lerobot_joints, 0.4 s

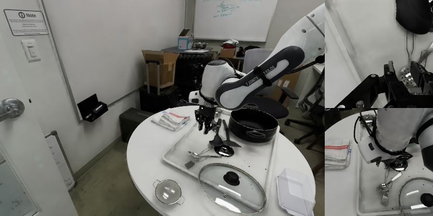R joints -8 64 11 -76 -22 142 -61, 746 -8 123, 10 -8 -99, -96 25 -11, 31. Camera 434 606 598, 61 -64 -47, -72 -69 -1
{"j1.pos": -8.1, "j2.pos": 63.8, "j3.pos": 10.8, "j4.pos": -75.5, "j5.pos": -21.7, "j6.pos": 142.2, "j7.pos": -61.4, "grip.pos": 35}

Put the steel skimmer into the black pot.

{"j1.pos": -8.7, "j2.pos": 74.0, "j3.pos": 11.8, "j4.pos": -63.5, "j5.pos": -22.3, "j6.pos": 138.8, "j7.pos": -69.8, "grip.pos": 36}
